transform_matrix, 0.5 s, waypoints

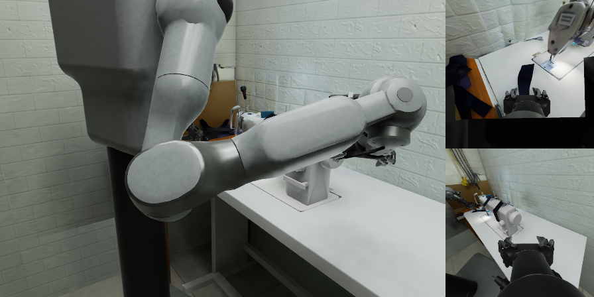R 292 -446 207, 74 33 -59, 40 -92 -1, 89. L 604 283 25, 39 -55 -73, -82 -57 -1, 62. Camera -482 -644 483, 75 58 -31, 61 -79 0
right matrix: 0.546 0.396 0.739 0.292 0.222 -0.918 0.328 -0.446 0.808 -0.015 -0.589 0.207; gripper: 0.089
left matrix: 0.415 -0.821 0.392 0.604 -0.605 -0.571 -0.554 0.283 0.679 -0.007 -0.734 0.025; gripper: 0.062

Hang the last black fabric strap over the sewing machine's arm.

left matrix: 0.422 -0.811 0.406 0.611 -0.602 -0.585 -0.543 0.275 0.678 -0.016 -0.735 0.009
